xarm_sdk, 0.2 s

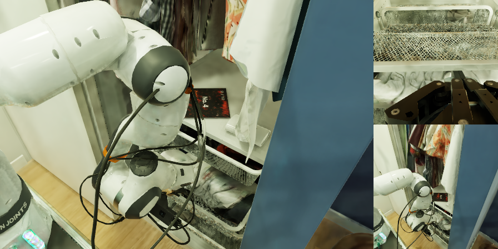R 433 -84 -257, 45 2 -89, -3 100 1, 0. Camera -28 -469 653, 56 44 -70, 62 -78 0
arm.set_servo_cartesian([432.9, -84.0, -257.1, 179.5, 26.8, -178.3])
arm.set_gripper_position(0)

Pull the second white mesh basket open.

arm.set_servo_cartesian([366.5, -86.3, -260.2, 179.8, 16.9, -177.7])
